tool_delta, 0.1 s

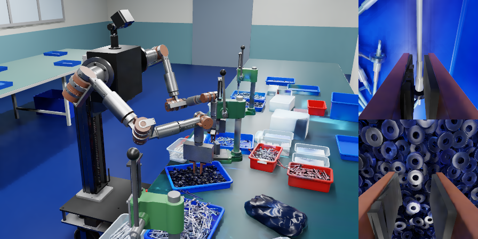R 94 826 1522, 0 100 1, 94 0 -34, 23. L 211 846 1948, 0 100 0, -98 0 22, 7. Camera 885, 0 34 94, 100 0 0

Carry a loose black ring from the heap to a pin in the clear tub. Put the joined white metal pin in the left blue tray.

R500500500500500500499 L500502507500500502493
